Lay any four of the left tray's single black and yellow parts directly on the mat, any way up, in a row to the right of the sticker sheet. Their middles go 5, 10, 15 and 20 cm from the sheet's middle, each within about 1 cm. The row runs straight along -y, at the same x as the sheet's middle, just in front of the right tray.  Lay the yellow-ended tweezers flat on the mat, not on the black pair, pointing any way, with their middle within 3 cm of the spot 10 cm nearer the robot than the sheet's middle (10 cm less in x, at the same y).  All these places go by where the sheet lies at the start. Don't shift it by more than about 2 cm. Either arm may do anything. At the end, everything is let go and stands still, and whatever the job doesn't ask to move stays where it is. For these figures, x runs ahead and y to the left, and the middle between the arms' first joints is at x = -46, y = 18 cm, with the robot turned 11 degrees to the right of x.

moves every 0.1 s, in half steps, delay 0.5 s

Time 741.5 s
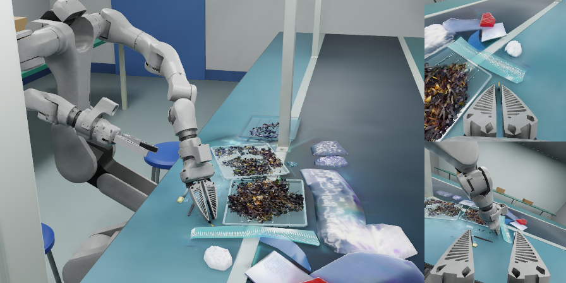C521 R456656628591534476487469406119e306621691 L504698601527579444411497454015e460593721

L499460502
L490434517501500502511
L480420532502500501511
L471426549502500499523
L466436559500500500519
L471456553500500500518
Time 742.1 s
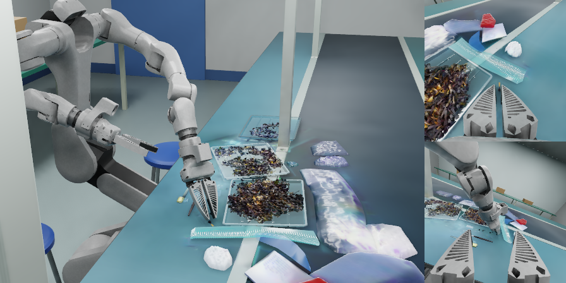C521 R456656628591534476487469406119e306621691 L503695601527579444411498454015e462592724

L476472542500500500511
L485486522501500502506
L494496508
hold
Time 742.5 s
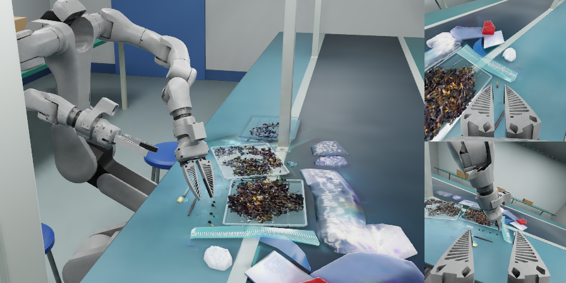C521 R456656628591534476487469406119e306621691 L497679609527579445412497453039e469590734

hold
hold
hold
hold
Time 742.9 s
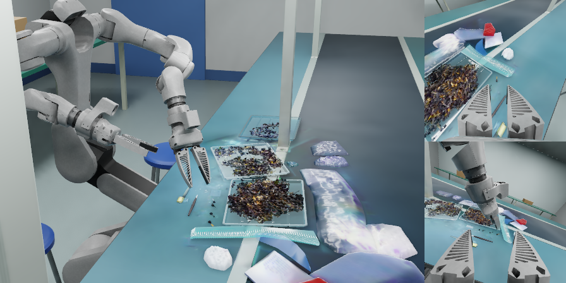C521 R456656628591534476487469406119e306621691 L495676614527579445412498453048e473591741

hold
hold
hold
hold
hold
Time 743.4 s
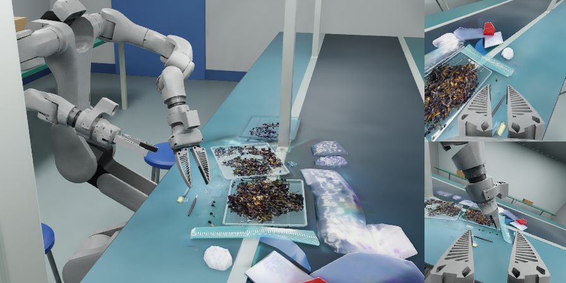C521 R456656628591534476487469406119e306621691 L494676614527579445412497453048e473591741

hold
hold
hold
hold
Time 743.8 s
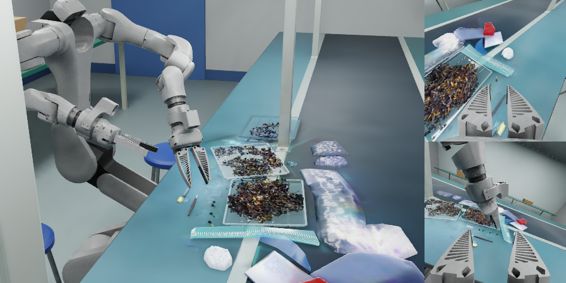C521 R456656628591534476487469406119e306621691 L494676614527579445412497453048e473591741

hold
hold
hold
hold
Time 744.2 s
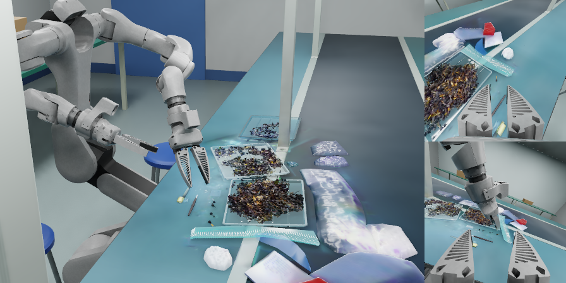C521 R456656628591534476487469406119e306621691 L494676614527579445412497453048e473590741

done
